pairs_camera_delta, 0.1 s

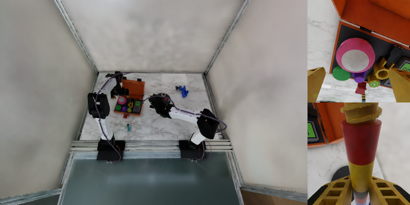R -5 -42 936, -25 -48 84, 38 -85 -37, 21. L -276 -46 1020, -2 48 88, 98 -17 11, 92. Camera 969, 2 -50 -87

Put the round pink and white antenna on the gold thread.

R: position x=+0 y=+0 z=+0 rotation rx=+0.0 ry=+0.0 rz=-0.1 grip=-21 | L: position x=-1 y=+3 z=+1 rotation rx=-0.8 ry=+0.1 rz=-0.1 grip=+1
